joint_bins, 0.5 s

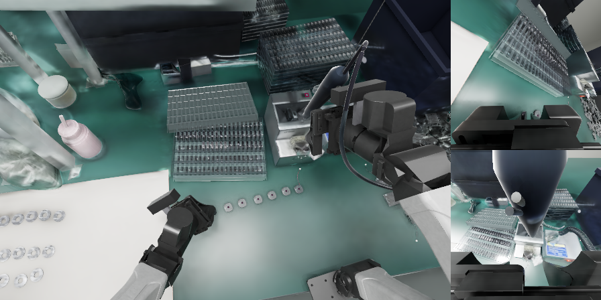R joints -1 71 72 -41 -1 1, 335 -330 246, 77 -6 -64, -9 -100 -2, 74. L joints -38 104 45 22 -2 -53, 306 -22 26, 61 -52 -59, -5 -78 63, 21. Camera 150 -13 788, 39 -14 -91, -35 -94 0

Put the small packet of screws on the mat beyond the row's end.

128 128 128 128 128 128 255 141 92 139 69 139 152 71
